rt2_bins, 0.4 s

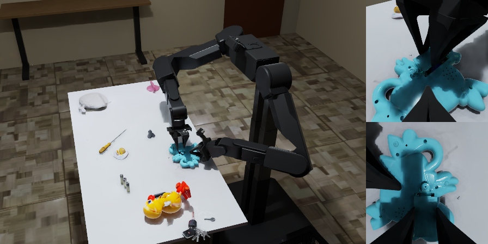R 374 87 51, 1 26 -97, 100 -6 0, 28. L 333 130 38, 65 -60 -47, -68 -73 -1, 0. Camera 857 1492 1202, -27 -78 -56, -94 33 0

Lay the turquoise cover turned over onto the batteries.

0 130 128 125 128 128 128 196 128 128 128 128 127 128 255
